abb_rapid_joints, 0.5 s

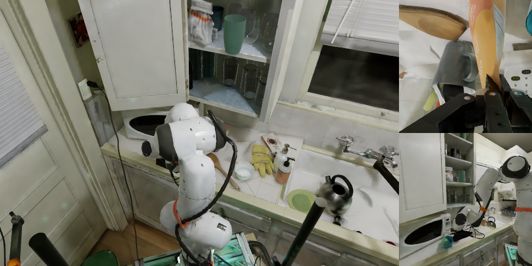R joints -36 7 39 -142 -94 138 127, 537 -78 143, 47 -61 -64, 73 67 -11, 5. Camera -440 91 1193, 71 -17 -68, -24 -97 0
MoveAbsJ [-36.0,7.1,38.7,-141.9,-94.3,137.5,127.1], vmax, fine, tool0;
g_MoveTo 5.5;

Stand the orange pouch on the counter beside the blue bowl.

MoveAbsJ [-36.1,6.7,38.8,-142.1,-94.2,137.8,127.0], vmax, fine, tool0;
g_MoveTo 45.1;
